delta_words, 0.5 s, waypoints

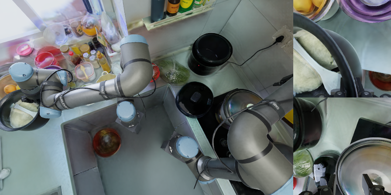R 700 685 295, -28 91 31, 61 42 -67, 43. L -615 773 246, -38 92 -10, 83 38 41, 16. Camera 1060, 0 94 33, 100 0 0

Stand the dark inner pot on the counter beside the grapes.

R right 0 tipaway 0 open 1 L right 23 down 116 cw 1 close 16
